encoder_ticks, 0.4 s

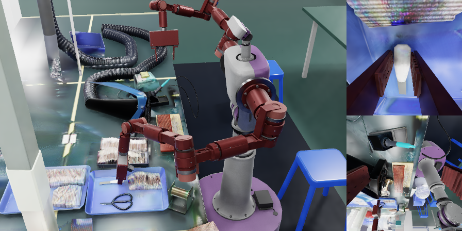R joints 30 11 -2 -104 117 102 118, 340 -472 288, -2 31 -95, -100 -5 0, 91. L joints -11 68 23 -82 -90 66 120, 613 223 21, 16 0 -99, 2 100 1, 21. Camera 507 1560 1284, -9 -82 -56, -99 10 0
2392,2173,2028,865,3381,3213,3393,91,1918,2823,2310,1113,1024,2794,3417,21

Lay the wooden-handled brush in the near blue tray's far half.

2391,2173,2027,868,3378,3211,3389,92,1921,2823,2311,1114,1024,2789,3417,32
